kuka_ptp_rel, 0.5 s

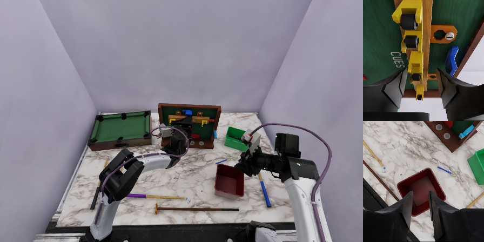R joints -12 57 64 -61 -45 -44, 235 -249 238, 55 60 -58, 73 -68 -1, 32. L joints -43 123 79 43 -39 -91, 500 -60 205, 100 -8 -1, 1 0 100, 54. Camera -96 -5 840, 68 -2 -73, -2 -100 1

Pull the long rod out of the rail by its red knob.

R: GRIP(33.3)
L: PTP_REL {A1 -0.02, A2 0.08, A3 -0.03, A4 0.07, A5 -0.02, A6 -0.01}
L: GRIP(55.0)
